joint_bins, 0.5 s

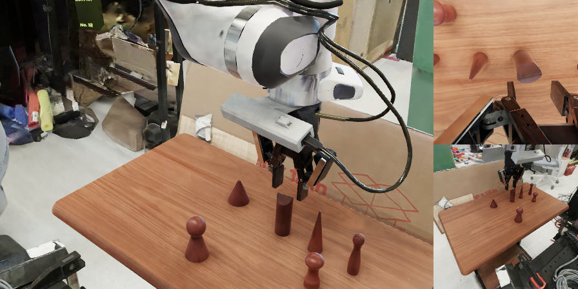R joints -4 36 2 -105 -2 143 -1, 654 -20 81, 3 1 -100, -1 100 1, 45. Camera 74 -412 580, 62 59 -52, 69 -72 0

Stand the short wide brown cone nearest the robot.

145 131 129 135 126 123 147 163
